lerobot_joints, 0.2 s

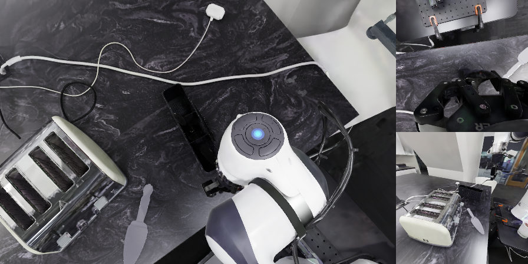R joints -1 -38 -4 -151 1 109 8, 324 -17 244, -8 6 -100, 24 97 4, 53. Camera 325 83 1029, 17 -15 -97, -65 -76 0
{"j1.pos": -1.3, "j2.pos": -37.8, "j3.pos": -3.6, "j4.pos": -150.6, "j5.pos": 1.0, "j6.pos": 108.8, "j7.pos": 8.1, "grip.pos": 59}

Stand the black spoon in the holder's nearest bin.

{"j1.pos": -1.3, "j2.pos": -32.9, "j3.pos": -4.0, "j4.pos": -153.8, "j5.pos": 0.9, "j6.pos": 116.3, "j7.pos": 7.3, "grip.pos": 15}
